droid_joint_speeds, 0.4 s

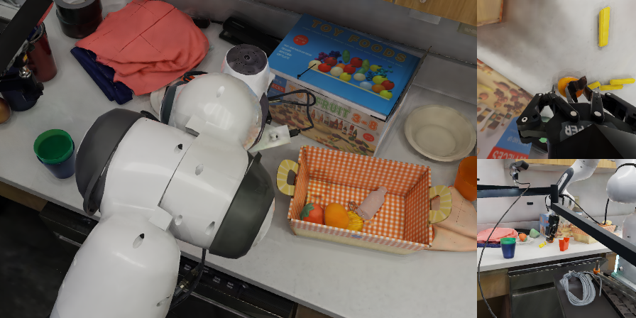R joints 2 39 20 -109 -12 156 -30, 617 268 23, 12 17 -98, -84 54 -1, 68. Camera 66 -216 1060, 42 36 -84, 66 -76 0

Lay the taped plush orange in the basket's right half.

[0.00, 0.00, 0.00, 0.00, -0.02, 0.00, 0.01, 0.94]
